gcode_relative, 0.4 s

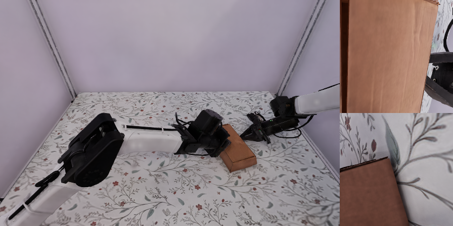R 413 -269 26, 10 78 -61, -9 -61 -79, 0. L 360 -195 60, 40 -75 -52, 25 -46 85, 0. Camera -91 8 578, 77 2 -64, 2 -100 -2

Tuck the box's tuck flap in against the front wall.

T1 G91 G1 X-2.5 Y8.1 Z-3.1
